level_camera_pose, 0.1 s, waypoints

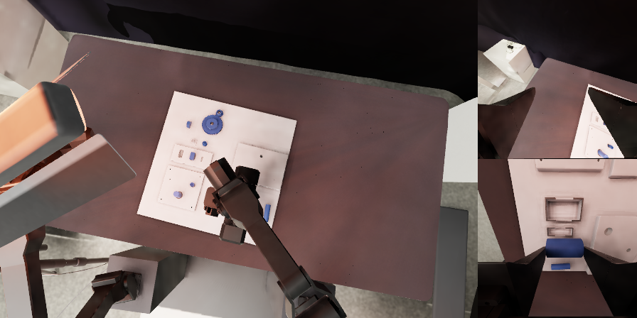R -4 894 32, 0 100 0, 23 0 97, 54. L -380 663 181, -13 63 77, 98 -2 18, 85. Camera 965, -1 98 18, 100 1 0
R499723258500600500523500597054 L405666295487563577598498518085

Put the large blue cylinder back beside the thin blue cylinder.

R505726256500600500525500597048 L405666295487563577598498518086
